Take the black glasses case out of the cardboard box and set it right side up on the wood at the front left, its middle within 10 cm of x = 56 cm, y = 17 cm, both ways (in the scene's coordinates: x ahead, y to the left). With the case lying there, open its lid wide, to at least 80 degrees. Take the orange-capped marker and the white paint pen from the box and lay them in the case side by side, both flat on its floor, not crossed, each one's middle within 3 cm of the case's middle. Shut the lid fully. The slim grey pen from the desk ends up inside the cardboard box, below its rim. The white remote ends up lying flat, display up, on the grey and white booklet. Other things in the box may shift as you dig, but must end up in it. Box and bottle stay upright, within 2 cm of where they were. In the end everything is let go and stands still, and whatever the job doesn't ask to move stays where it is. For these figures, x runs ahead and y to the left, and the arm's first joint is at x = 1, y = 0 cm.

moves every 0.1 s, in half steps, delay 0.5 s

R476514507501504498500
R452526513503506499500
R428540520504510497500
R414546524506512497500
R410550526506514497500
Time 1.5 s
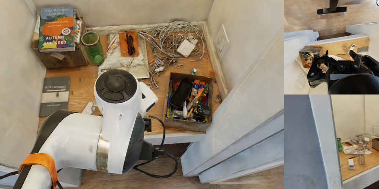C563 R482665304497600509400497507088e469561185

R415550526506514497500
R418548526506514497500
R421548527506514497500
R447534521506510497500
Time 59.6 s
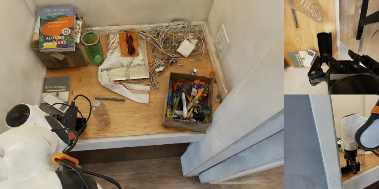C563 R411720314501600508498508400080e459576240

R492494493495498504500
R489494494495498504500
R492494498
R496494500
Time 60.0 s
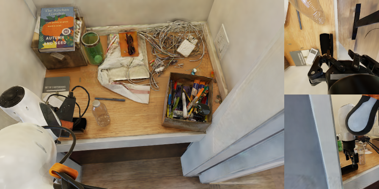C563 R412711315502600502498502400080e461574236

R496496503
hold
hold
hold
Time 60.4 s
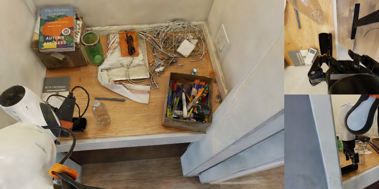C563 R411711314501600500499500400080e461573236

hold
R520478502500512500500
R541456504500524500500
R567428507500536500500
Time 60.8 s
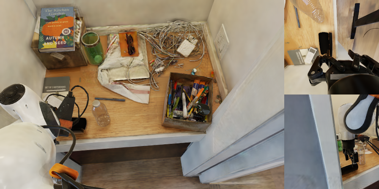C563 R411710315501600500500500400080e462573235

R585406508503546499500
R596400507504552497500
R603404504503554495500
R602424501504554493493
R599442502506552494493
R578464499506542494495
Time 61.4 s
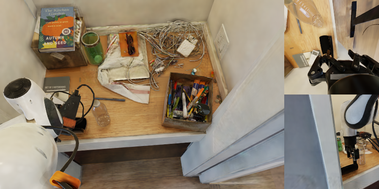C563 R419701317498600498482498402080e463570230

R578476504506542494490
R580480507506544494490
R571484507503538495493
R580486512504540493490
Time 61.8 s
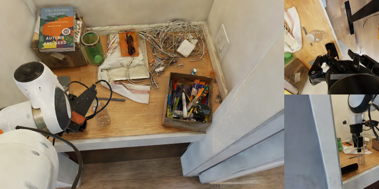C563 R432690320500600500461500408073e464566222

R587488516505542491490
R580488516507538492493
R586488522505540491490
R591488525506542489490
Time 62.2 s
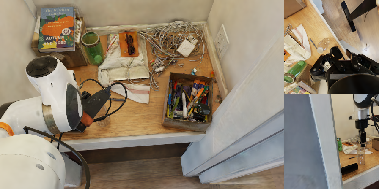C563 R442686321501600501444502417063e465565218

R582488525506538489490
R586492526506540489487
R588494530505542491490
R579498527505536491493
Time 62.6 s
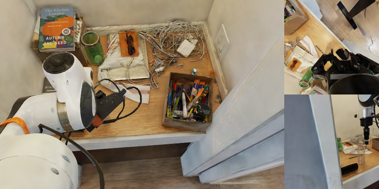C563 R455685324503600502428504430049e467565217

R583502532505538491490
R587508536503542490490
R577510535502538492492
R582512538504536489500
